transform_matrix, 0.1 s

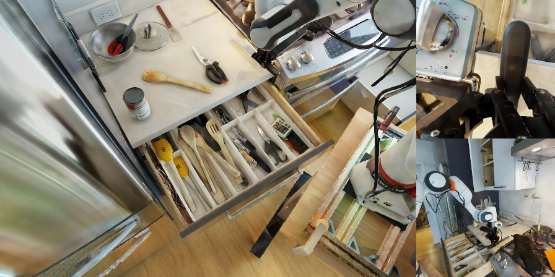R 539 -184 47, -13 -10 -99, 20 97 -12, 28. Camera 247 537 880, 28 -34 -90, -77 -63 0
matrix: -0.972 0.196 -0.132 0.539 0.209 0.973 -0.097 -0.184 0.110 -0.121 -0.987 0.047; gripper: 0.028

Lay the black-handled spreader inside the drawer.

matrix: -0.970 0.226 -0.090 0.497 0.233 0.969 -0.080 -0.149 0.070 -0.099 -0.993 0.062; gripper: 0.000
